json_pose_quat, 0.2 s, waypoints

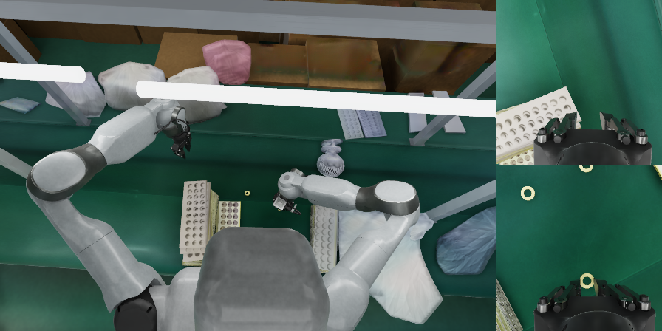R 400 -176 48, 0 0 -100, 50 86 0, 22. L 542 226 309, 0 0 -100, 94 -35 0, 37. Camera 28 -21 1280, 43 0 -90, 1 -100 1
{"right": {"position": [0.400, -0.176, 0.048], "rotation": [0.002, 0.261, 0.965, 0.000], "gripper": 0.022}, "left": {"position": [0.542, 0.226, 0.309], "rotation": [0.001, -0.820, -0.572, 0.000], "gripper": 0.037}}

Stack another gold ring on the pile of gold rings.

{"right": {"position": [0.445, -0.125, 0.037], "rotation": [0.003, 0.255, 0.967, -0.001], "gripper": 0.015}, "left": {"position": [0.542, 0.226, 0.308], "rotation": [0.001, -0.819, -0.573, 0.002], "gripper": 0.038}}
